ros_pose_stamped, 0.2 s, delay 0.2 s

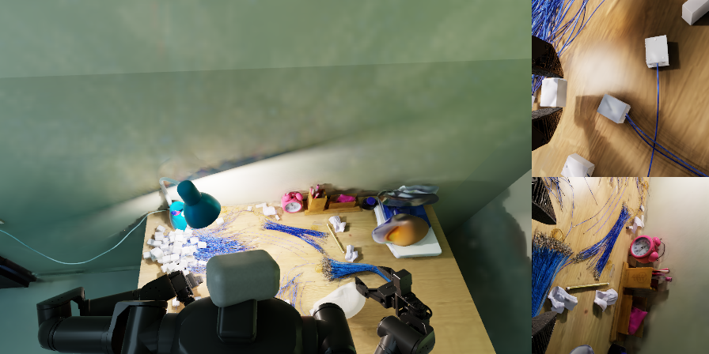R 271 -437 221, 74 34 -58, 40 -92 -2, 92. L 252 220 52, 26 -2 -97, -49 86 -15, 32. Camera -106 -42 1388, 56 -1 -83, 1 -100 3
right_pose: {position: {x: 0.2711, y: -0.4370, z: 0.2215}, orientation: {x: -0.871, y: -0.177, z: -0.446, w: 0.105}}
right_gripper: {position: 0.0924}
left_pose: {position: {x: 0.2519, y: 0.2204, z: 0.0515}, orientation: {x: -0.260, y: 0.957, z: -0.044, w: 0.122}}
left_gripper: {position: 0.0324}

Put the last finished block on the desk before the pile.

left_pose: {position: {x: 0.2327, y: 0.2278, z: 0.0518}, orientation: {x: -0.105, y: 0.985, z: -0.057, w: 0.122}}
left_gripper: {position: 0.0000}
